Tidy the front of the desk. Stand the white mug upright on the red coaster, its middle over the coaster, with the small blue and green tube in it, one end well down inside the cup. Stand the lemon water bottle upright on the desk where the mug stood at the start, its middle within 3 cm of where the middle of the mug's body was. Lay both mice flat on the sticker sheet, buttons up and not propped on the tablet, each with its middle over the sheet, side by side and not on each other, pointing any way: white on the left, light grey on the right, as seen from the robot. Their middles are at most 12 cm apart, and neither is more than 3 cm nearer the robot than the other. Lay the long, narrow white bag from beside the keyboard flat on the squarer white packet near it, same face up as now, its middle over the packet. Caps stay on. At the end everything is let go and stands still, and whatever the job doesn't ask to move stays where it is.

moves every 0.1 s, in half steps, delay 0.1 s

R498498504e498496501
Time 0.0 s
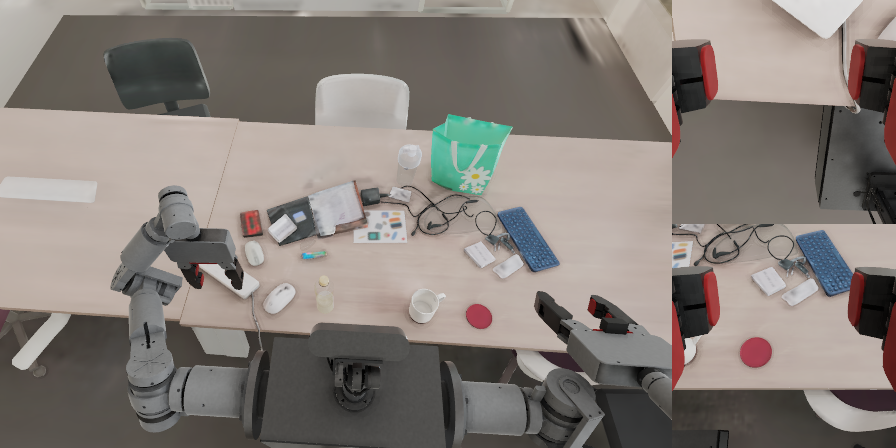C558 R637735342506567574600501492106e619701207 L404802385500600498600500494106e366738359

R488492518502500503500e498482504
R480482534e491466508
R472474551505500507500e487446516
R469468568506502508500e483432524
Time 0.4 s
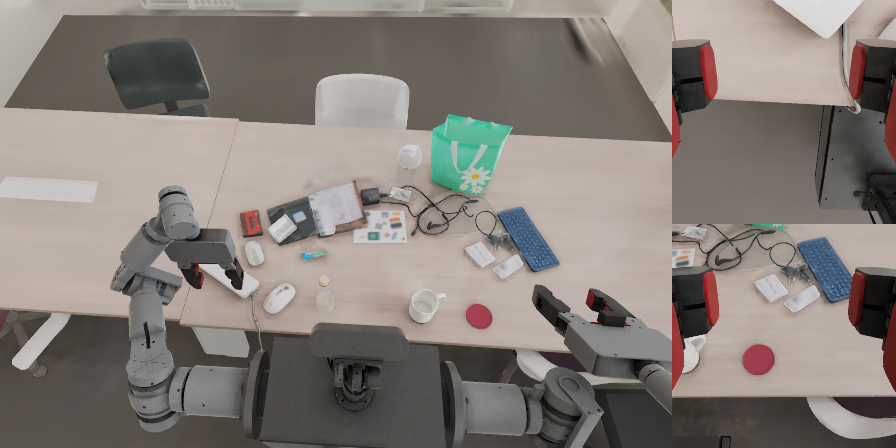C558 R634731349505565576600502491106e617694209 L404802385500600498600500494106e366738359

R465464583505504511500e480418534
R464466596506506513500e475408544
R467470606506508513500e470406555
R472474614506512513500e467402569
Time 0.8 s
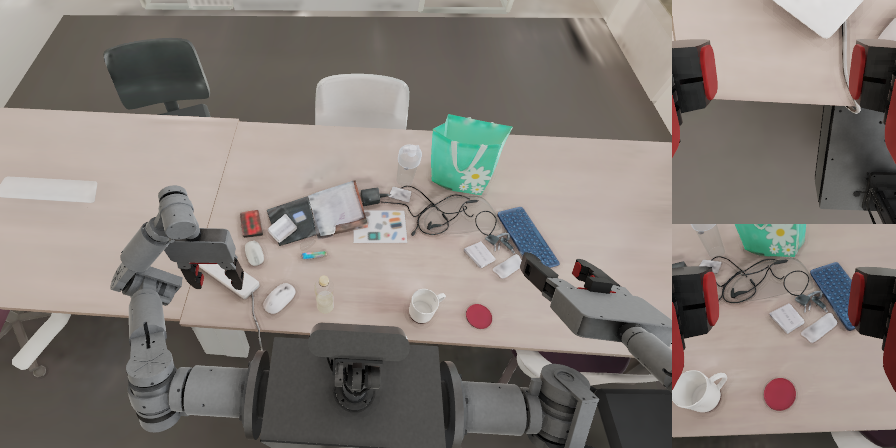C558 R628723368504561579599509488106e612677218 L404802385500600498600500494106e366738359

R482484622507514514500e467404582
R493498624507518514500e467408593
R507514622505522514500e467414606
R521530614504524512500e466424616
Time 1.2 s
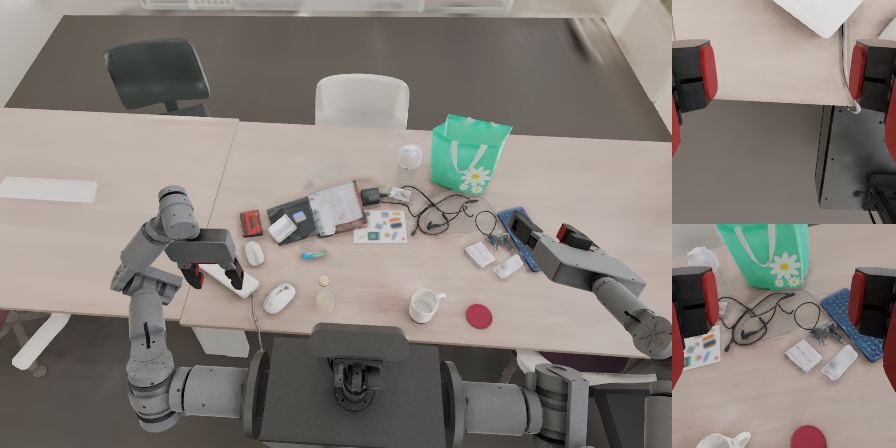C558 R627721394509558581595518476106e604659236 L404802385500600498600500494106e366738359

R536544604504528509500e467436620
R548558591502530506500e467450625
R559568574501530504500e469462627
R566576556499532503500e470474621
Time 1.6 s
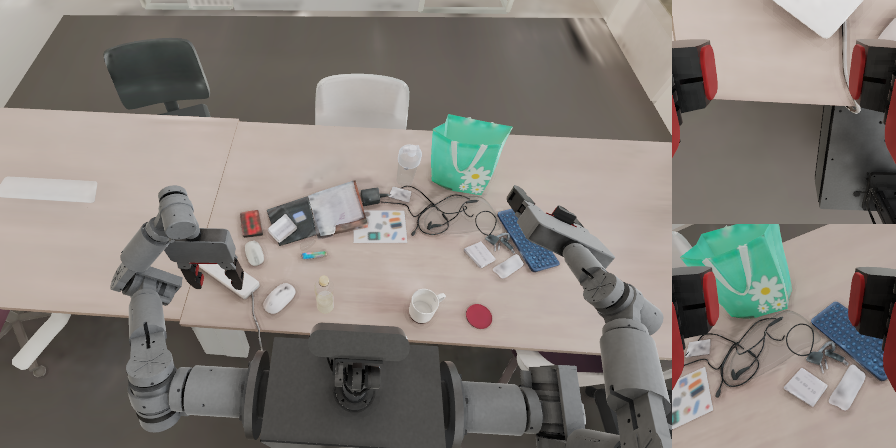C558 R636731414523556579588523458106e597648261 L404802385500600498600500494106e366738359

R572580537498532501500e472486614
R568576521498528497500e477496604
R568570506497526495500e478502591
R561562497497524495500e482506579
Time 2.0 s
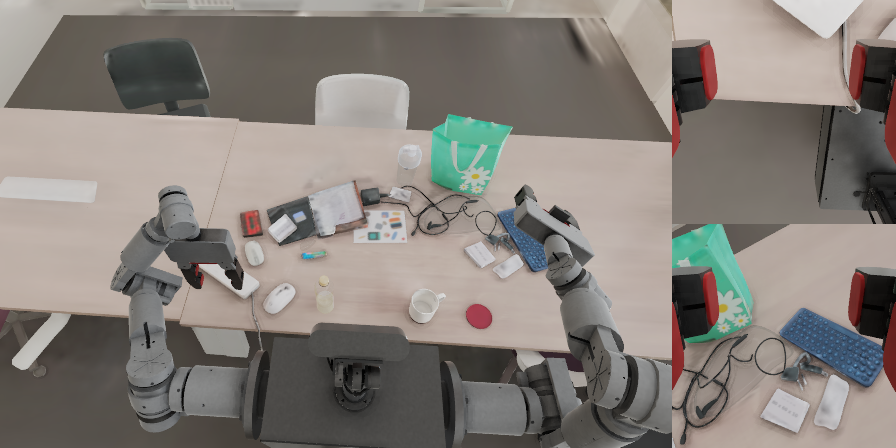C558 R649746419540557572578519441106e591646282 L404802385500600498600500494106e366738359

R550552492498518494500e487508562
R538538488499514496500e491508543
R523524491499508498500e495504525
R511510495e501502509
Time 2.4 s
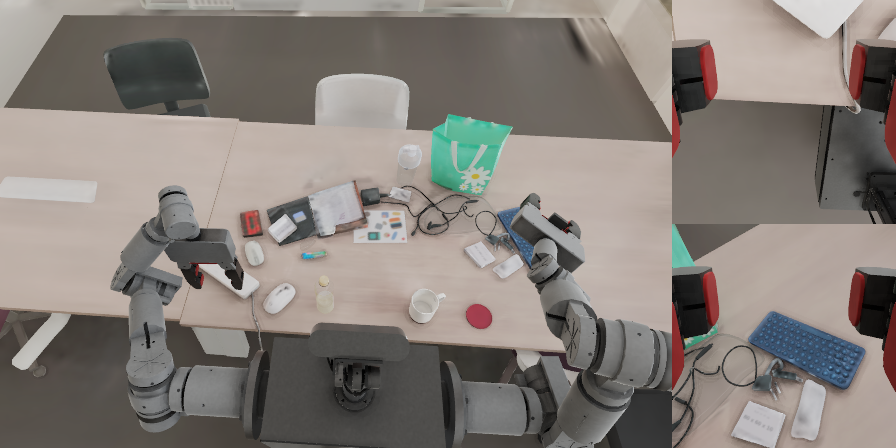C558 R656754418549556567573516434106e589647292 L404802385500600498600500494106e366738359

R505504497
R503502498
R503502498
R503502498
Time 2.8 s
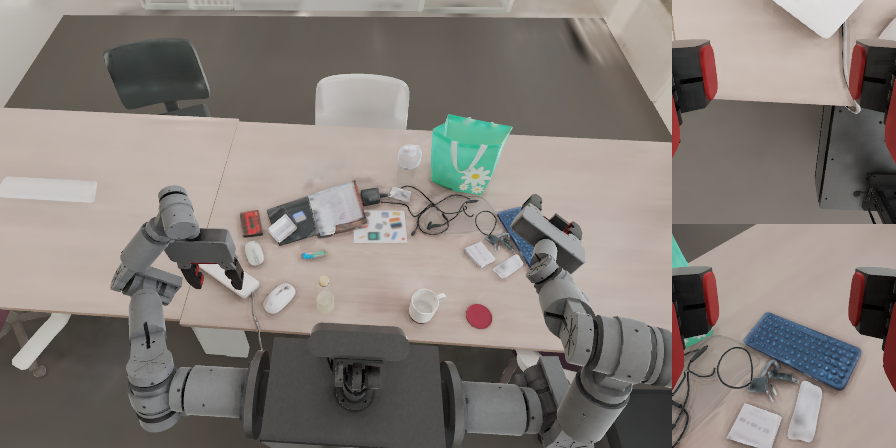C558 R657754418549556567573516433106e589647293 L404802385500600498600500494106e366738359

R503504498
R503502498
hold
R503502501e501500504
R506508505499500498500e503502515
R515514511498502494500e507504531
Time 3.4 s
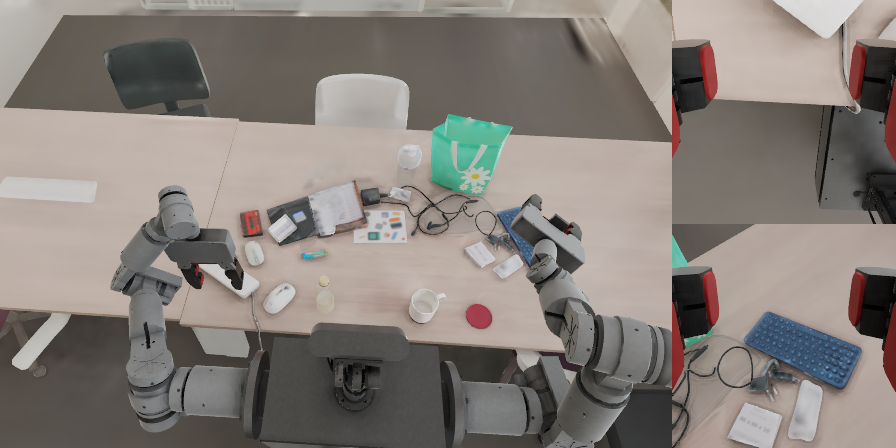C558 R657755418549556567573516433106e589647296 L404802385500600498600500494106e366738359

R523522518499502491500e511508551
R526532523498502490500e515514563
R528538529498502487500e516520576
R530546533500502486500e520530588
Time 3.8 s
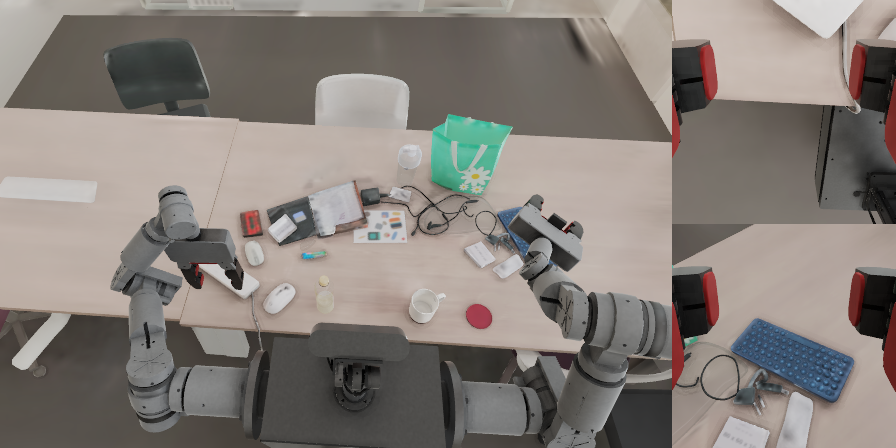C558 R663761423555552565573509432106e592651307 L404802385500600498600500494106e366738359

R528554537500500486500e522540594
R523560537500500486500e525550599
R519566538503498486500e526564604
R515574536504498485500e526578604
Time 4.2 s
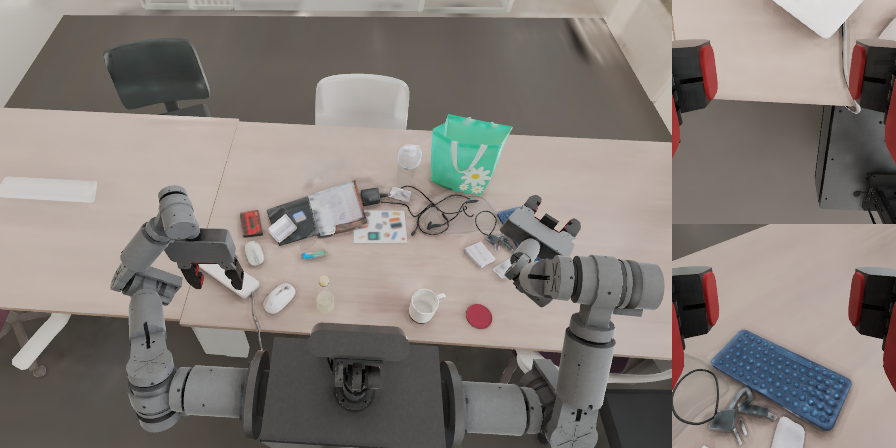C558 R668772431560545566573502432106e596661327 L404802385500600498600500494106e366738359

R509582530504496485500e527590603
R503586522505496487500e528602593
R499588516506494488500e529610584
R493590507508494490500e529620573
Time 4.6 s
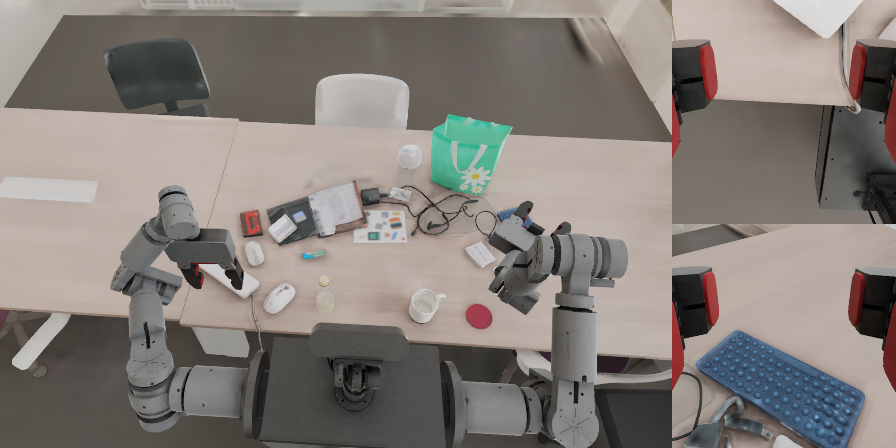C558 R669789437562536570575497434106e602681346 L404802385500600498600500494106e366738359

R491590497509494492500e528626561
R487588485509494492500e526630548
R486582473510492493500e524632534
R485576464509492496500e525628522
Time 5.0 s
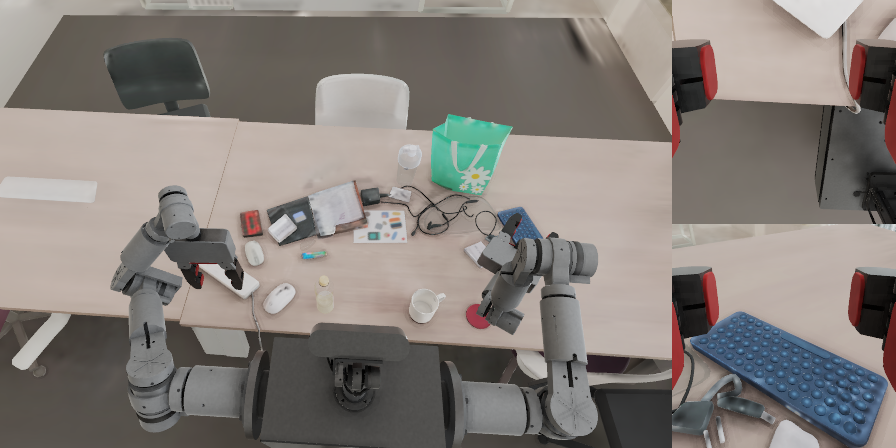C558 R666807434561527575578497438106e607707357 L404802385500600498600500494106e366738359

R483568458509494496500e524624510
R481558452509494496500e520620501
R482550449509494496500e516612491
R483542448509494496500e516602484
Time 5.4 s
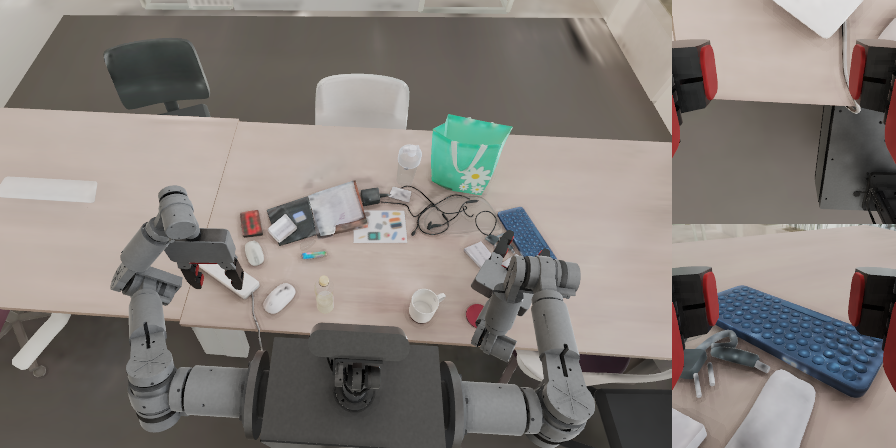C558 R663819425558520579581498441106e611731358 L404802385500600498600500494106e366738359

R485534450508494497500e514588481
R488526455506496498500e514572481
R489518464506496498500e509556482
R491514472e507542485
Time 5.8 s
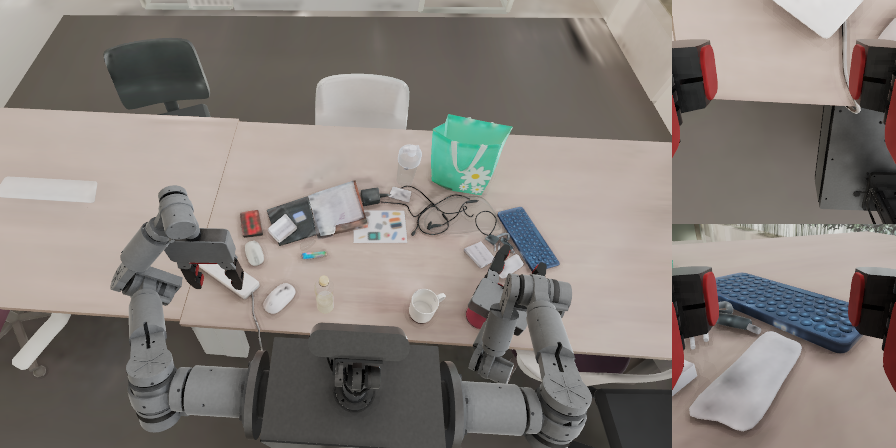C558 R661824415556515582582500443106e614746355 L404802385500600498600500494106e366738359

R493508483e504522492
R497502495e502508496
hold
hold
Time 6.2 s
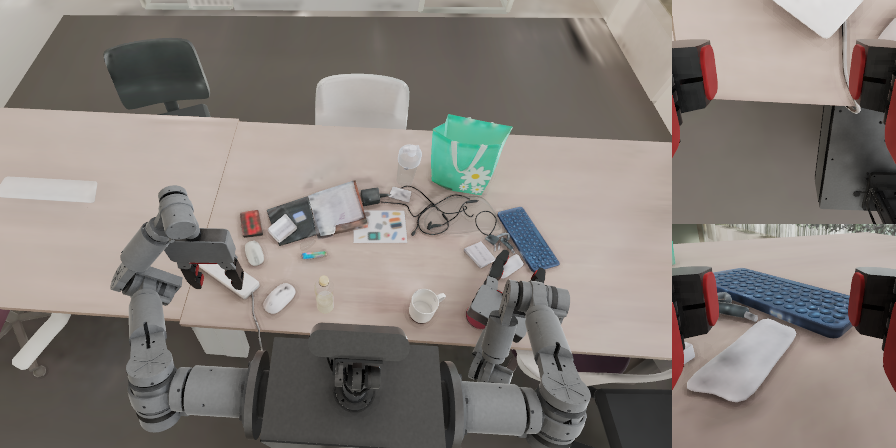C558 R660825413556515582583500444106e615752353 L404802385500600498600500494106e366738359

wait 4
R514512493e507514493
R544532476e524534481
R553538471e527538479
R531522481e514522488
R508504497
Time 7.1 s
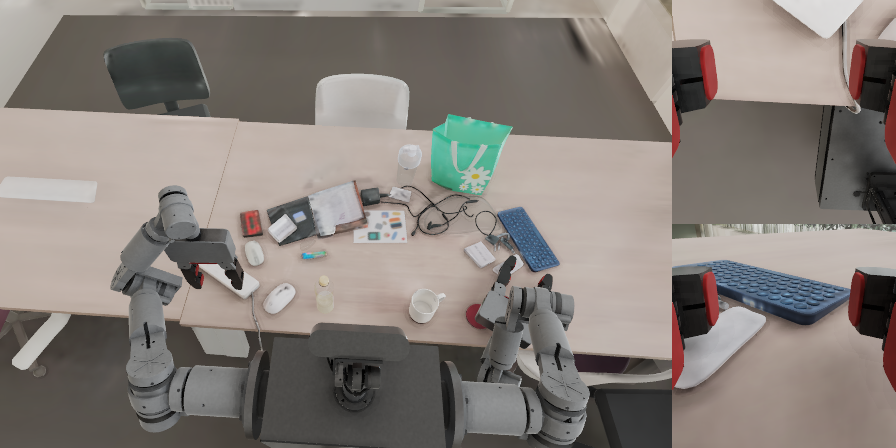C558 R668831408556515581582499443106e619755351 L404802385500600498600500494106e366738359

hold
hold
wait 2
R498504501
R500506500
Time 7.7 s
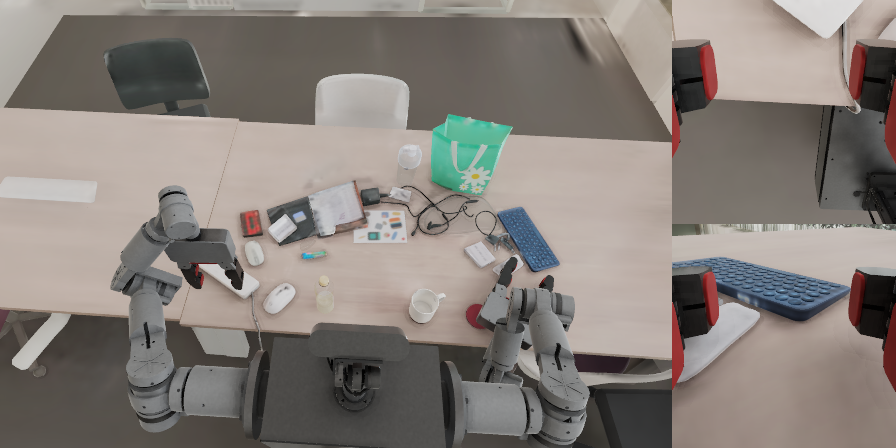C558 R668830409556514582583500444106e619756351 L404802385500600498600500494106e366738359

R500506500
R499506498
R499506498
R500506500
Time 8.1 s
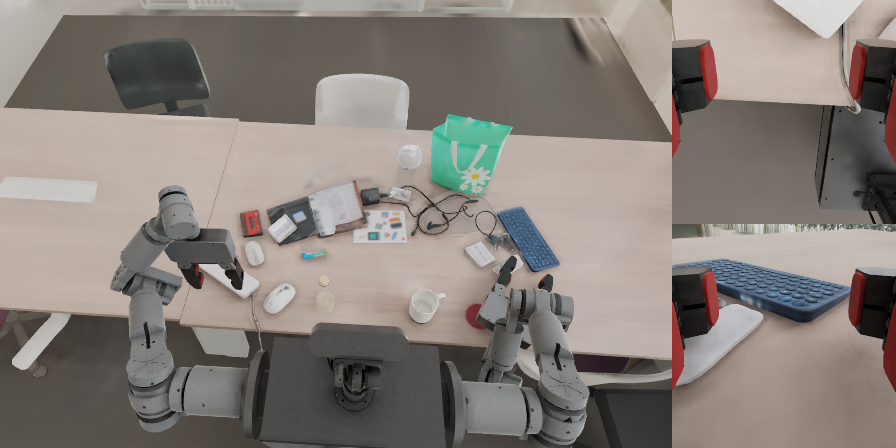C558 R668831409556514582583500444106e619756350 L404802385500600498600500494106e366738359

R500506500
R500506500
R502504499
R500504500
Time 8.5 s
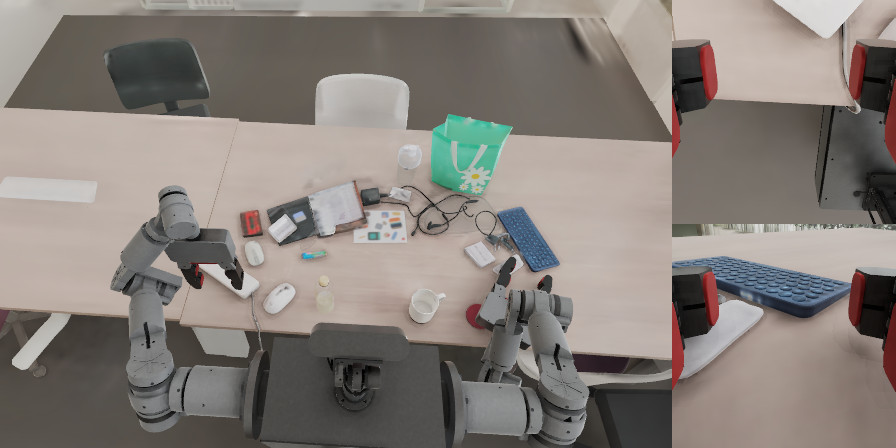C558 R668832409556514582583500444106e618757350 L404802385500600498600500494106e366738359

R500506500
R500506500
R500506500
R502506499
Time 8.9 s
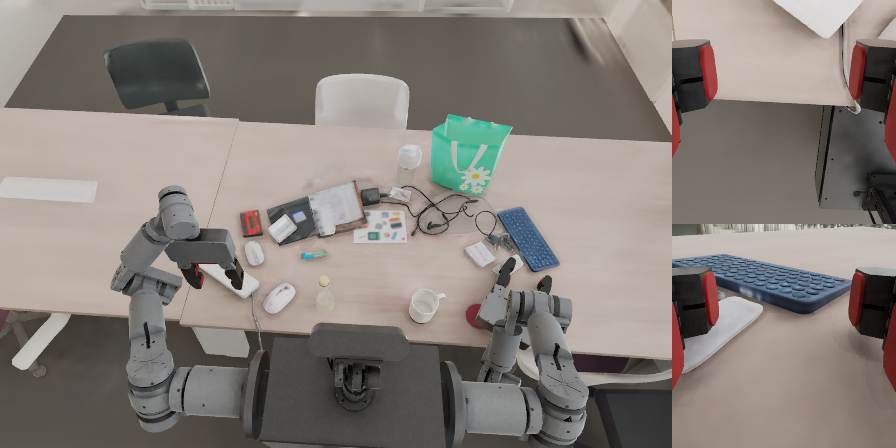C558 R668833410556514582583500444106e618758350 L404802385500600498600500494106e366738359

R502506499
R500506500
R500506500
R500500500
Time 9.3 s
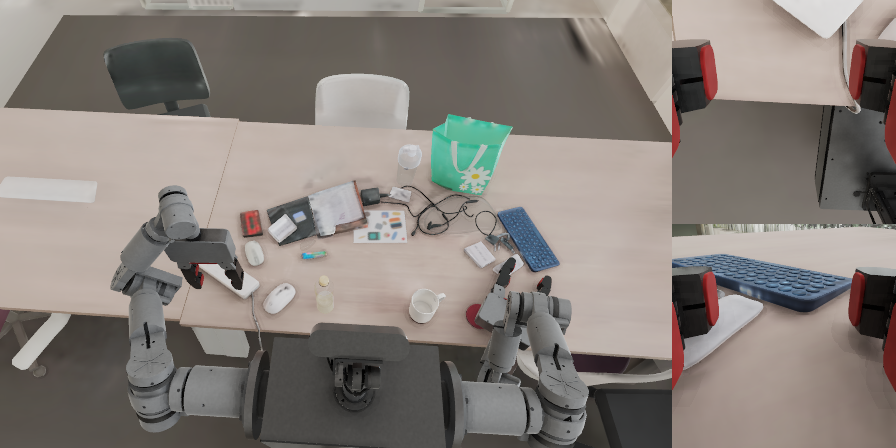C558 R668834410556513582583501444106e618759349 L404802385500600498600500494106e366738359

R500500500
hold
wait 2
R502502496500484500500
R503502493500468500500
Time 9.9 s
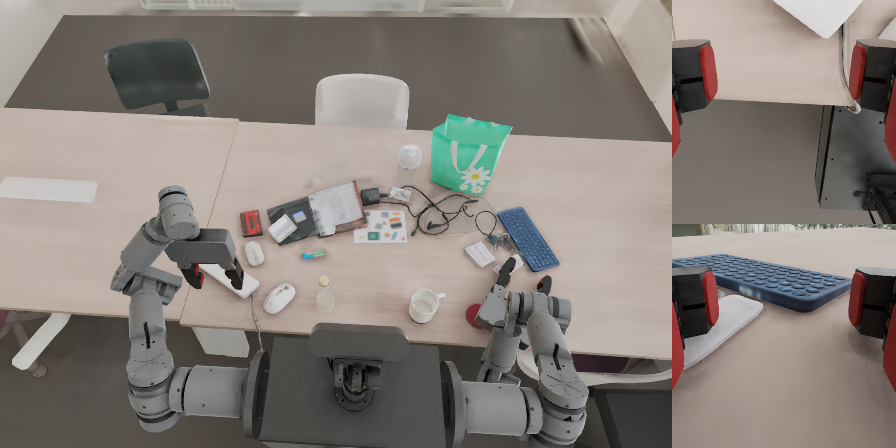C558 R667834411551513585585502448106e620760348 L404802385500600498600500494106e366738359

R506504491500462500500
R503502493500460500500
R500502493499460498500
R497504492499460498500
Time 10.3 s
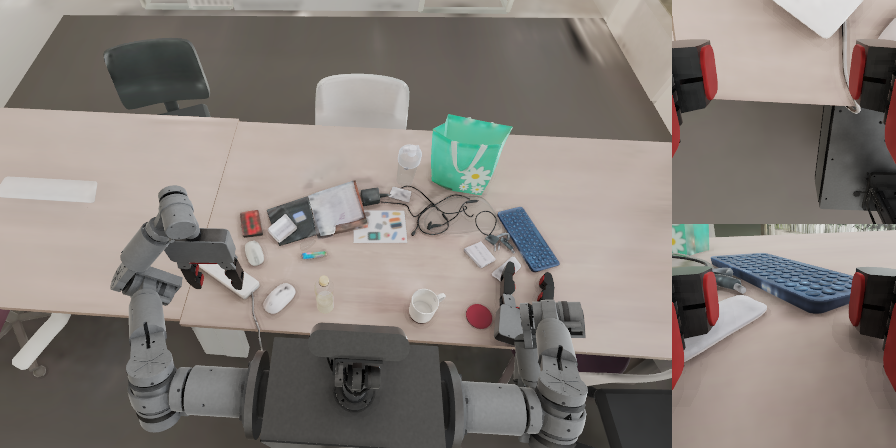C558 R668834409526512596597502474106e630765342 L404802385500600498600500494106e366738359

R495502493500460500500
R495502493498460501500
R500500493497478499500
R502496496
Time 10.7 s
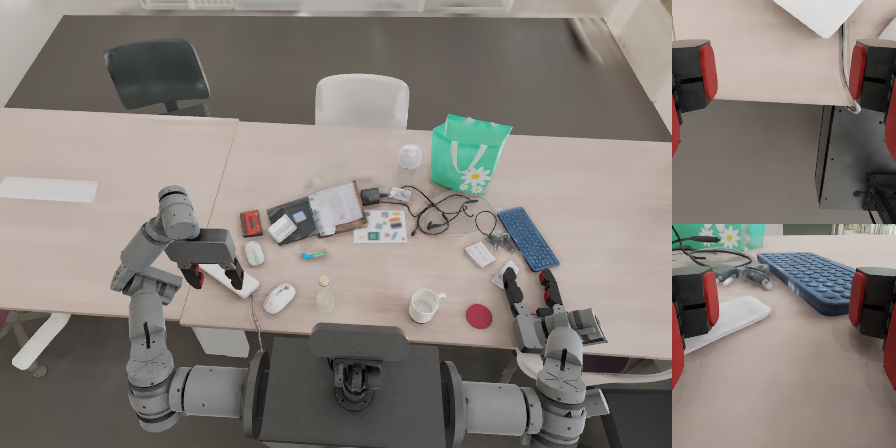C558 R668834408502513599600501498106e638767335 L404802385500600498600500494106e366738359

R497486499
R498478501
R498486501
R498494501
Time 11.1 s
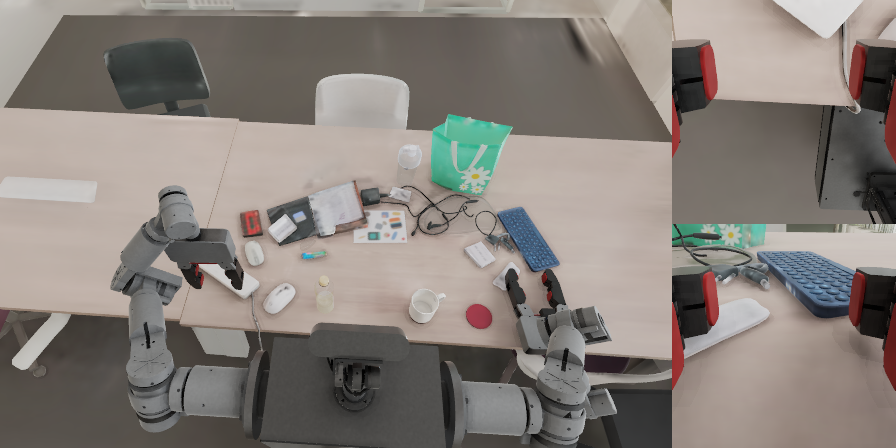C558 R668832408502514599600501498106e639766336 L404802385500600498600500494106e366738359

hold
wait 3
R497496507503504501500e494502502
R490484521510514500500e475504513
R481474533516526499500e451504524
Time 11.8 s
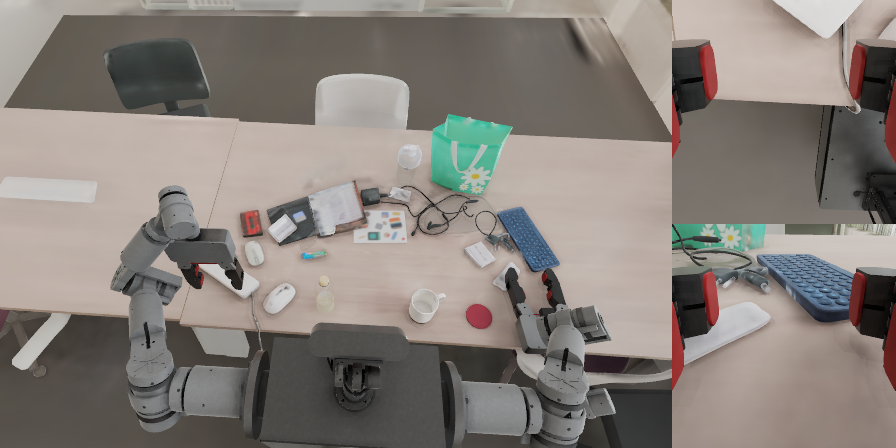C558 R667831409507512599600500493106e636766338 L404802385500600498600500494106e366738359

R470474531518536497500e432502532
R463486516513544501500e420498536
R453504496502548503500e413492536
R444520476492546506500e415486532
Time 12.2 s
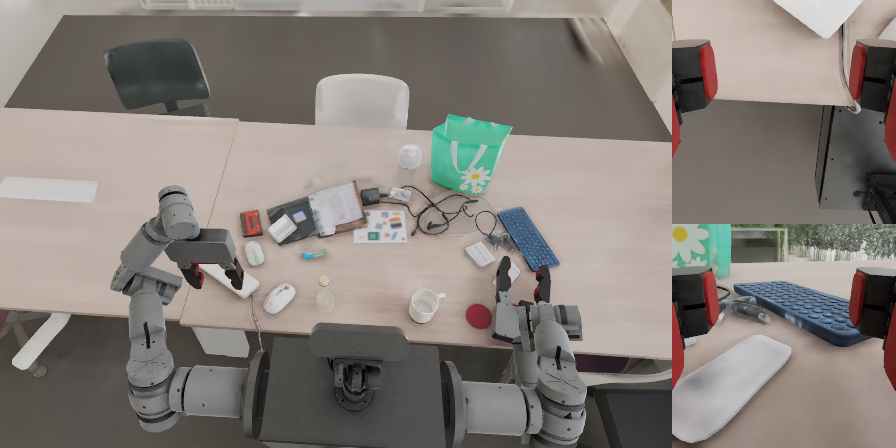C558 R660828412537503593593501463106e622765344 L404802385500600498600500494106e366738359

R439530462486538507500e427486524
R444530461485528506500e443488516
R462520473490516502500e464492508
R485508489496506501500e485496503
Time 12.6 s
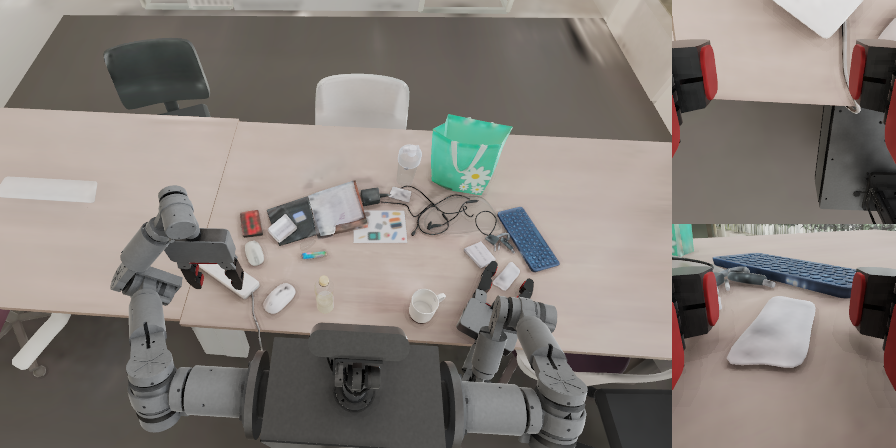C558 R648834405555514582583501445106e610763348 L404802385500600498600500494106e366738359

hold
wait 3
R500502500
R500504500500502500500
R500506500500504500500
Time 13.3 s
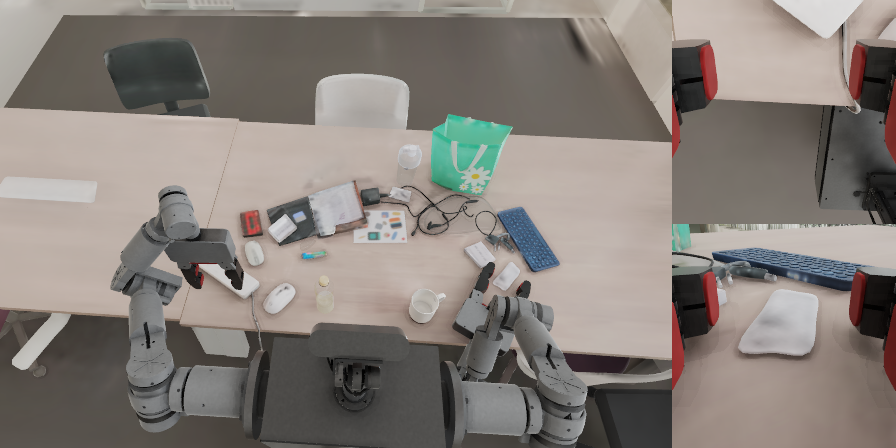C558 R649833405556513582583500444106e608763348 L404802385500600498600500494106e366738359

R500506500500504500500
R500506500500504500500
R500506500500504500500
R498506501500504500500
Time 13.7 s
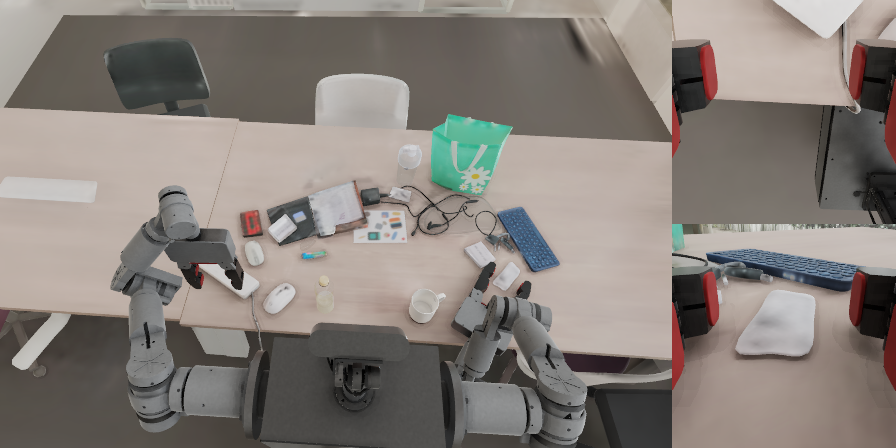C558 R649834405558513580581500441106e608763348 L404802385500600498600500494106e366738359

R498506501
R500506500
R502506499
R500506500
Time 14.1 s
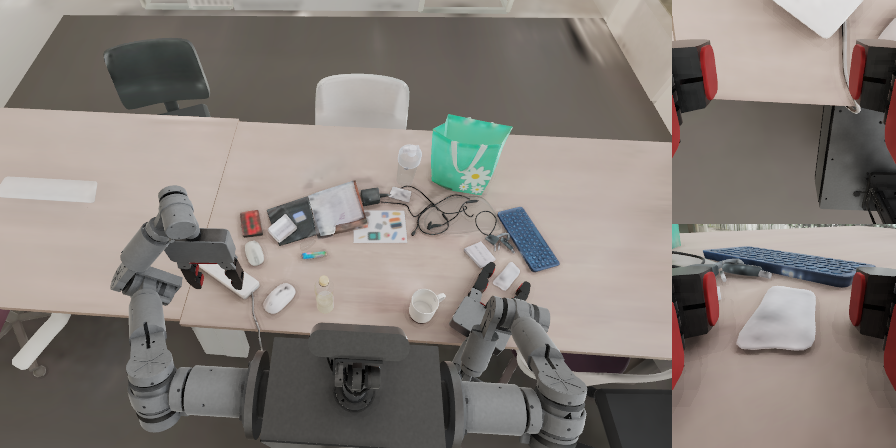C558 R649835405559513580580500440106e607764348 L404802385500600498600500494106e366738359

R500506500
R500506500
R500506500
R500500500
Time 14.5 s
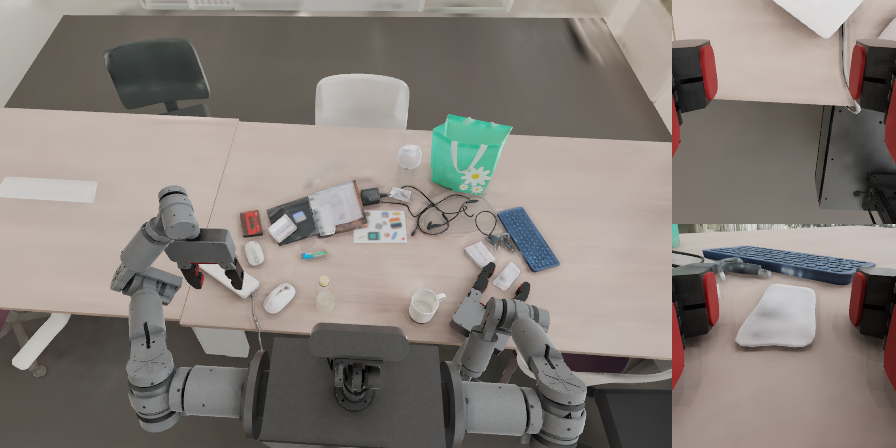C558 R649836405559512580580501440106e607765347 L404802385500600498600500494106e366738359

hold
hold
hold
hold
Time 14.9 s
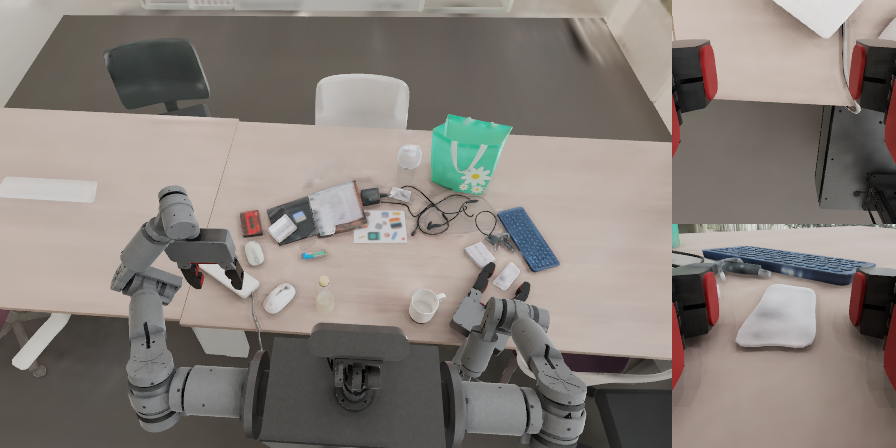C558 R649836405559513580580500440106e607765347 L404802385500600498600500494106e366738359

R500502500500500500481
R500504500500500500481
hold
R500502500500500500489
R500502500500500500482
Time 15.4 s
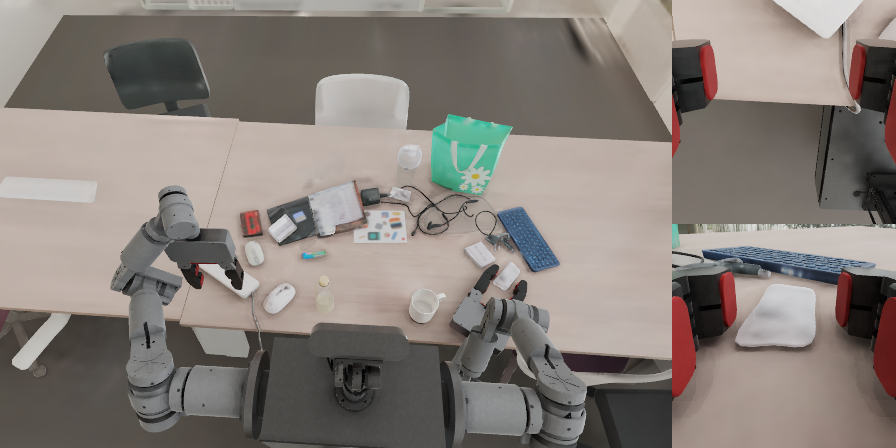C558 R649836406559512580580501440075e607765347 L404802385500600498600500494106e366738359

R500500500500500500492
hold
R500500500500500500490
R500500500500500500487
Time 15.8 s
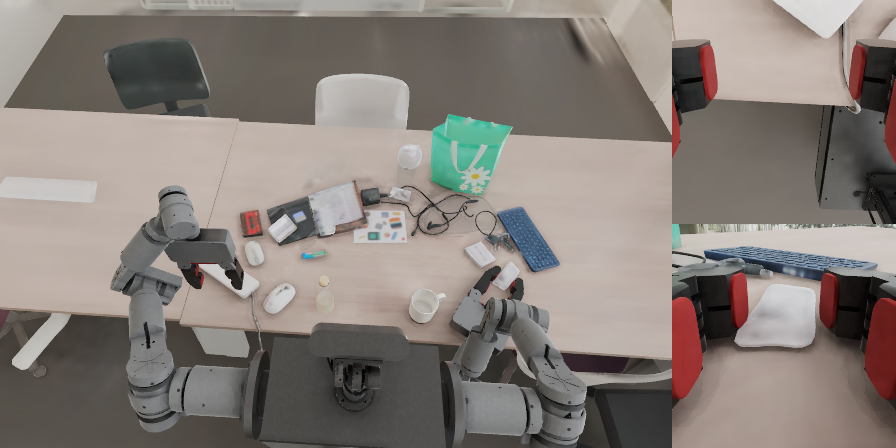C558 R649836406559512580580501440056e607765347 L404802385500600498600500494106e366738359

R498500501500500500508
R500500500500500500460
R500498500500500500460
R500492500500500500469
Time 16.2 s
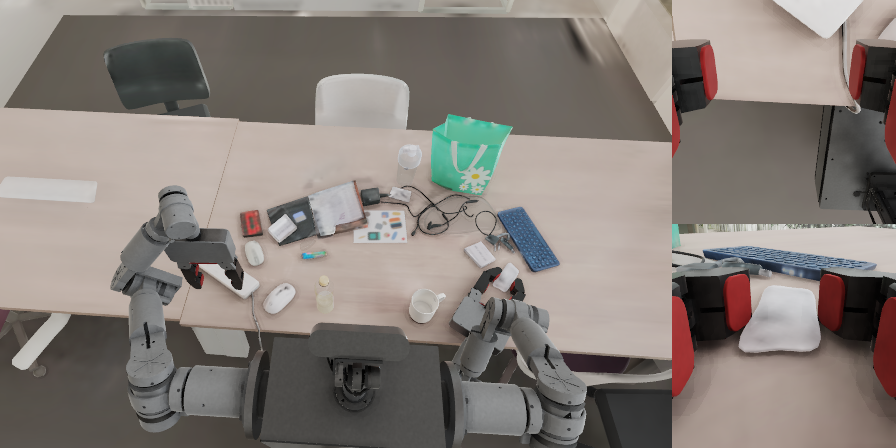C558 R649836406559513580580500440033e607764347 L404802385500600498600500494106e366738359

R500486500500500500480
R500476500501500502487
R499466503501500502489
R501452502502500499490
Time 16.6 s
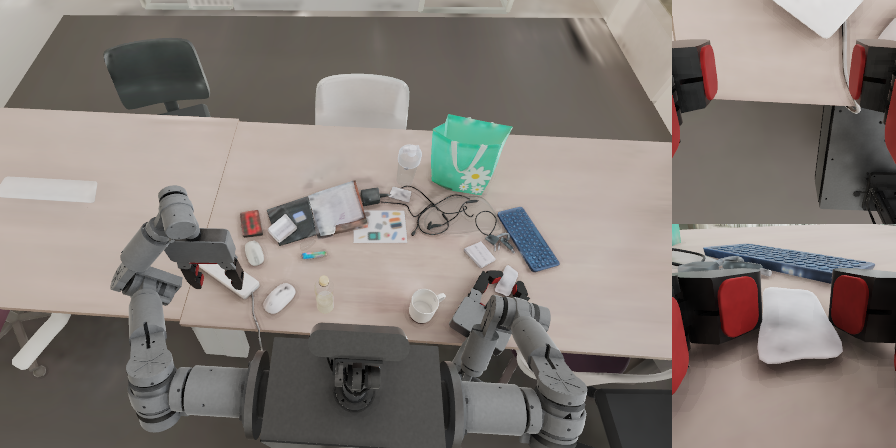C558 R649833405559514580580500440023e607762349 L404802385500600498600500494106e366738359

R501442502502500499490
R501464502
R499488503
hold
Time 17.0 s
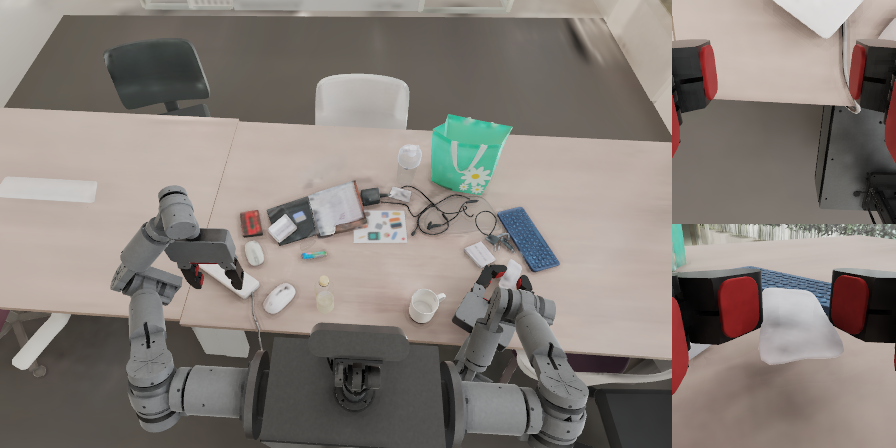C558 R649825405559513580581500441022e609757351 L404802385500600498600500494106e366738359

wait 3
R500496510503498501491e503498501
R498488536508488502491e512496499
R491478565513476501491e522494500
R483470587517466500492e529494499
